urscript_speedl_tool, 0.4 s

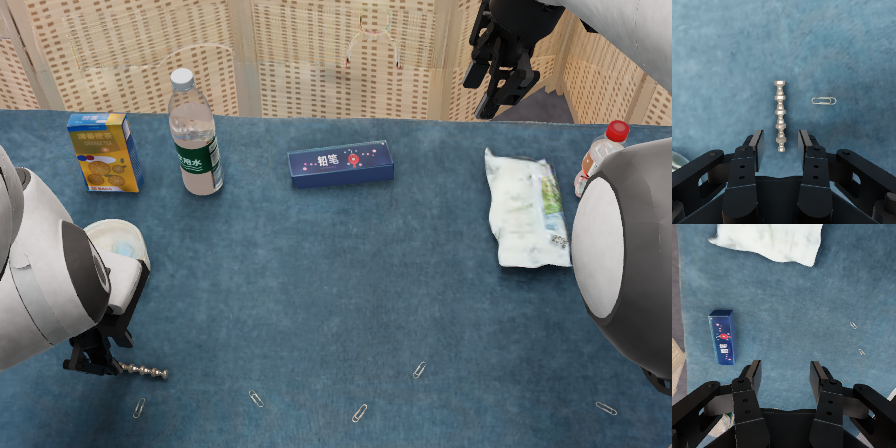R 172 643 667, -25 97 -5, 17 0 -98, 45. L -286 908 460, 13 99 -3, -20 -1 -98, 32. Camera 961, 0 81 59, 100 0 0

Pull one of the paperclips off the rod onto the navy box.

speedl(in_tool([0.000, 0.000, 0.000, 0.00, 0.00, 0.00]), a=5) # right
rq_move(120) # right
speedl(in_tool([-0.007, 0.000, 0.065, 0.00, 0.01, -0.04]), a=5) # left
rq_move(159) # left
